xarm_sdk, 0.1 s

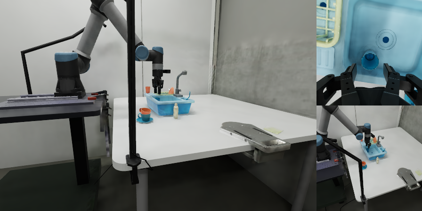R 551 18 141, 0 0 -100, 20 -98 0, 49. Camera 254 -1027 290, 27 94 -23, 96 -28 1
arm.set_servo_cartesian([551.2, 17.6, 140.5, -179.9, 0.2, 11.7])
arm.set_gripper_position(488)

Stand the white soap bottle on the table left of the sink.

arm.set_servo_cartesian([552.5, 15.7, 140.3, -179.9, 0.1, 12.4])
arm.set_gripper_position(491)
